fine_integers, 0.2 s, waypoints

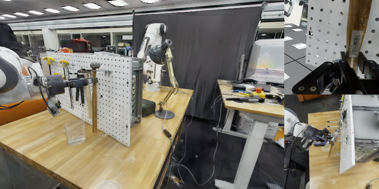R 554 -21 309, 88 -47 5, 48 87 -13, 24. Camera 150 -494 433, 83 48 -29, 51 -86 3
55358,-2089,30939,2785,15208,-4976,2392

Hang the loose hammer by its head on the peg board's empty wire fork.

55915,-2190,30257,2887,15118,-4784,0
